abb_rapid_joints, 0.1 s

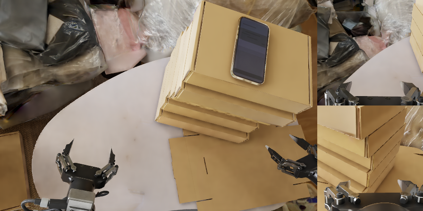R joints -118 54 44 112 26 -2 -13, 298 -326 164, 78 25 -58, 32 -95 2, 88. L joints 110 -68 -25 -122 -10 15 -2, 308 194 165, 79 -18 -58, -25 -97 -4, 88. Camera 158 211 858, 33 -25 -91, -9 -97 23
T_ROB_R: MoveAbsJ [-117.8,54.3,44.1,111.6,26.0,-2.2,-12.7], vmax, fine, tool0;
T_ROB_R: g_MoveTo 87.8;
T_ROB_L: MoveAbsJ [110.0,-68.3,-25.1,-122.2,-10.0,15.3,-2.0], vmax, fine, tool0;
T_ROB_L: g_MoveTo 87.8;

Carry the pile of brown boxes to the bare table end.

T_ROB_R: MoveAbsJ [-116.1,51.8,42.7,107.9,23.8,0.0,-14.8], vmax, fine, tool0;
T_ROB_L: MoveAbsJ [103.6,-63.5,-22.8,-117.9,-8.2,15.5,3.3], vmax, fine, tool0;
